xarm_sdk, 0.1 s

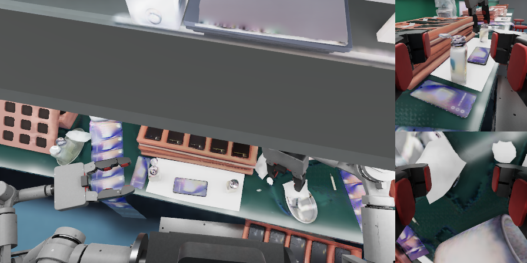R 373 -357 41, -20 -33 -92, 51 77 -38, 106. L 306 353 146, 32 -94 -13, -95 -31 -6, 106. Camera 79 54 1171, 41 2 -91, 9 -100 2
right.set_servo_cartesian([372.7, -357.0, 41.2, -157.5, 0.9, 147.1])
right.set_gripper_position(850)
left.set_servo_cartesian([306.2, 353.0, 146.4, -156.2, -81.7, -95.5])
left.set_gripper_position(850)

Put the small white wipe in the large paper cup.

right.set_servo_cartesian([364.6, -352.9, 41.2, -157.4, 0.9, 154.7])
right.set_gripper_position(847)
left.set_servo_cartesian([305.9, 353.5, 142.3, -157.2, -81.8, -94.6])
left.set_gripper_position(847)
